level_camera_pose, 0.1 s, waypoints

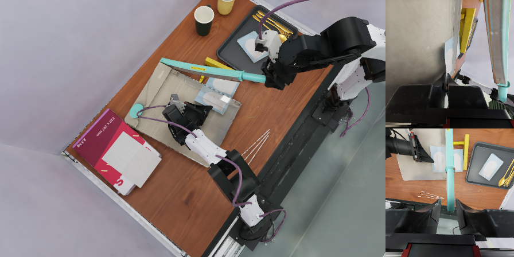R 243 657 316, -47 85 24, 47 1 88, 40. L 63 894 296, 40 51 76, 24 -86 45, 1. Camera 954, 0 97 22, 100 0 0
R561664329453585524547501588040 L516724324540551576524414545001

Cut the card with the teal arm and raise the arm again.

R570659326451583526551503586040 L515723321540551576524414545000
